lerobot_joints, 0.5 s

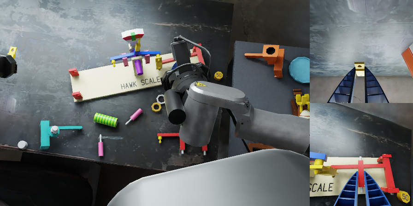R joints -33 -34 54 -103 3 74 -24, 458 -145 41, 70 -9 -71, -1 -99 11, 12. L joints -46 49 -32 -61 -113 -53 105, 565 312 76, 47 -17 -87, 36 93 1, 17. Camera 126 7 869, 28 -7 -96, -23 -97 0
{"right_j1.pos": -33.1, "right_j2.pos": -34.1, "right_j3.pos": 53.7, "right_j4.pos": -103.0, "right_j5.pos": 3.4, "right_j6.pos": 74.3, "right_j7.pos": -23.7, "right_grip.pos": 12, "left_j1.pos": -46.0, "left_j2.pos": 49.5, "left_j3.pos": -31.8, "left_j4.pos": -60.6, "left_j5.pos": -112.9, "left_j6.pos": -53.2, "left_j7.pos": 105.4, "left_grip.pos": 16}

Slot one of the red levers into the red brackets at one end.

{"right_j1.pos": -32.0, "right_j2.pos": -35.1, "right_j3.pos": 52.9, "right_j4.pos": -103.6, "right_j5.pos": 3.2, "right_j6.pos": 72.0, "right_j7.pos": -22.9, "right_grip.pos": 0, "left_j1.pos": -46.0, "left_j2.pos": 49.5, "left_j3.pos": -31.8, "left_j4.pos": -60.6, "left_j5.pos": -112.9, "left_j6.pos": -53.2, "left_j7.pos": 105.4, "left_grip.pos": 0}
